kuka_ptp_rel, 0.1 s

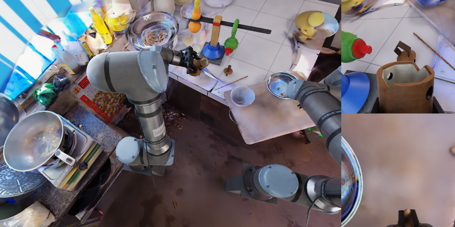R joints -96 -90 -127 -51 92 48, 408 -478 109, 3 3 -100, -82 -58 -5, 11. L joints -80 -110 -123 -16 40 90, 584 67 141, 35 -72 -60, -92 -15 -36, 58. Camera -108 3 973, 38 19 -91, 21 -97 -11

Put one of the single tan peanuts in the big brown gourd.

R: PTP_REL {A1 2.04, A2 -0.98, A3 1.48, A4 0.44, A5 0.92, A6 -2.13}
R: GRIP(0.4)
L: GRIP(17.9)
